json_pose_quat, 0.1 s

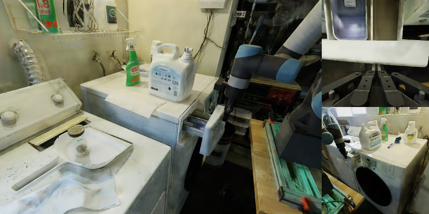R 312 59 114, 6 -1 -100, -8 -100 0, 1. Camera 331 713 484, 36 -79 -49, -90 -43 3
{"arm": {"position": [0.312, 0.059, 0.114], "rotation": [0.002, 0.999, -0.040, 0.029], "gripper": 0.001}}

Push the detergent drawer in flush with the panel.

{"arm": {"position": [0.362, 0.057, 0.109], "rotation": [0.007, 0.993, -0.040, 0.108], "gripper": 0.000}}
